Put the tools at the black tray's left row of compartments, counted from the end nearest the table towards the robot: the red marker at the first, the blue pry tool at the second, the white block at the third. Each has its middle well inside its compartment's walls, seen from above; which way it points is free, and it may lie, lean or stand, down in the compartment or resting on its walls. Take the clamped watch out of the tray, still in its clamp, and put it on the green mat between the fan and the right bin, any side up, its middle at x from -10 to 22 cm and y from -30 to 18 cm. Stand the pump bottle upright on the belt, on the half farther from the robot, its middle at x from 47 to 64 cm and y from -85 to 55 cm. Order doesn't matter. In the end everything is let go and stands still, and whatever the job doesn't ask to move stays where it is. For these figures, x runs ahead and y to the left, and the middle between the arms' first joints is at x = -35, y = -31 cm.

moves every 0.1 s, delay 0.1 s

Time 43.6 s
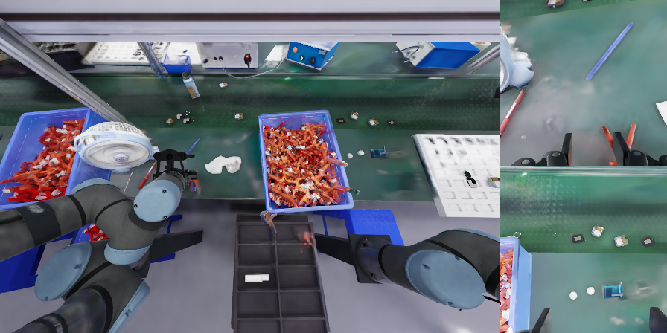C568 R636559314502587549600498499088 L425639301467580550594529515042

L500497502
L500498501
hold
hold
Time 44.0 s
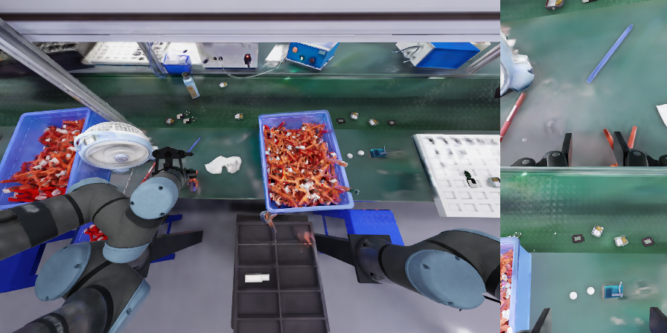C568 R636559314502587549600498499088 L425638302468581549595529514042

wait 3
L500502500
L500504503497502500500
L499509506494504500500
L499514510490507499500
L498517515487510498500
L497521520485514497500
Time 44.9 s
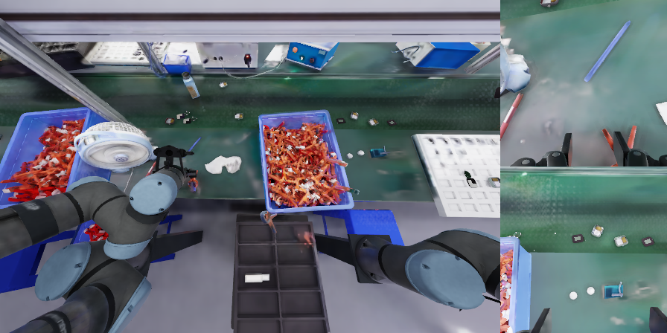C568 R636559314502587549600498499088 L425639302469582548595529511042

L496523524484517496500
L495524528484519495500
L494523532484522493500
L493522535486523491500
